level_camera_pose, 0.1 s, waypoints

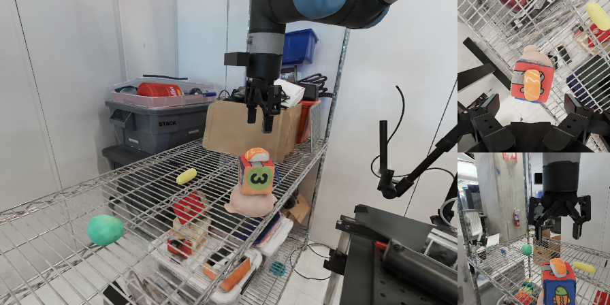R 77 135 535, 0 100 -1, -29 1 96, 85. Camera 358, 2 36 93, 100 -4 0
R519534384500600499471501596085

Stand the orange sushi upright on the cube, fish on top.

R519528384500600500470500595085
